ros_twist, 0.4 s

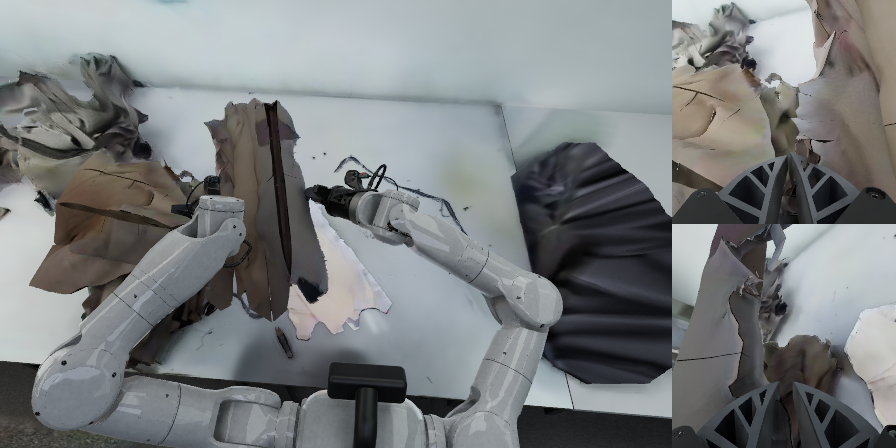R 507 150 377, 50 78 -38, 24 -54 -81, 10. L 449 387 386, 62 44 -65, 26 -89 -36, 11. Camera -95 43 1141, 57 3 -82, 8 -100 1

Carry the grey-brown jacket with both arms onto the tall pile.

right_twist: {linear: {x: -0.019, y: 0.042, z: 0.033}, angular: {x: 0.07, y: 0.00, z: -0.04}}
right_gripper: {position: 0.000}
left_twist: {linear: {x: -0.006, y: 0.042, z: 0.031}, angular: {x: 0.08, y: 0.00, z: -0.05}}
left_gripper: {position: 0.000}
